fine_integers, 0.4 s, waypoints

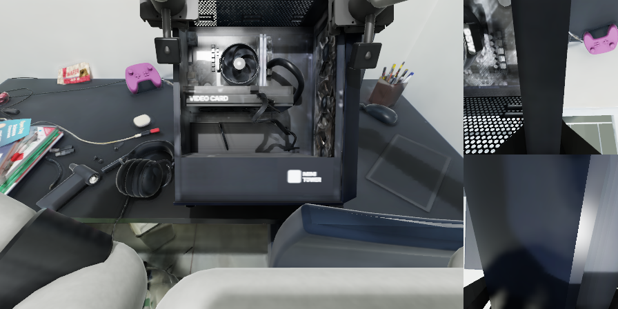R 597 -172 367, 73 -1 -69, -1 100 -3, 51. L 602 173 376, 73 1 -68, 0 100 2, 11. Base. Camera 65 62 534, 70 0 -72, 0 -100 0
59736,-17174,36727,-224,23272,-297,5088,60216,17254,37575,143,23226,198,1072,0,0,0

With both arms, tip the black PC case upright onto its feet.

59474,-17210,36039,-184,23526,-205,753,60086,17290,37412,27,23297,39,0,13,-2,-2
